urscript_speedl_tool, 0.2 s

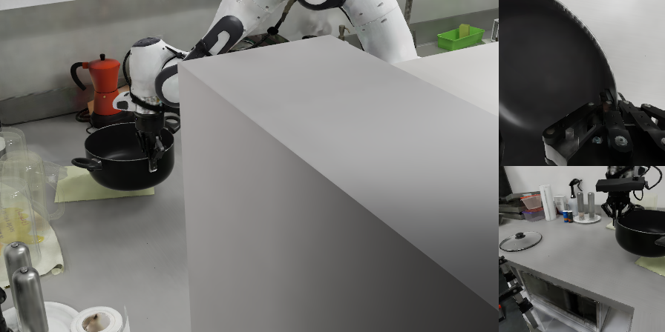R -257 877 1601, -3 100 -1, 58 0 -82, 4. Camera 1025, 0 48 88, 100 0 0

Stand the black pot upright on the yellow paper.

speedl(in_tool([-0.034, -0.186, 0.015, 0.01, 0.02, 0.28]), a=5)
rq_move(255)
